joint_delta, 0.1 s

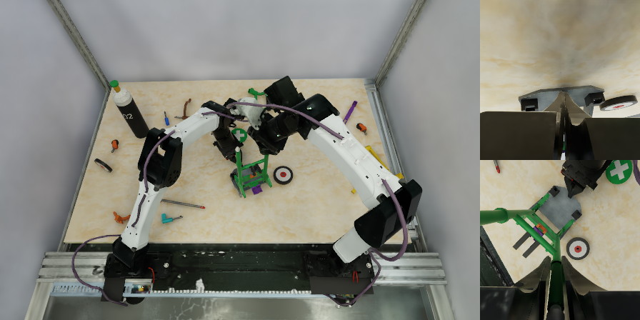R joints 35 89 95 -66 -17 -29, 275 -80 246, 22 54 -81, 93 -38 0, 12. L joints -32 140 117 -65 17 -63, 350 -6 15, -14 -26 -96, 52 -84 15, 0. Camera -158 -46 946, 49 4 -87, 1 -100 -4

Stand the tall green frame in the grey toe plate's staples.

R501491482517502504488 L501503501495486501500
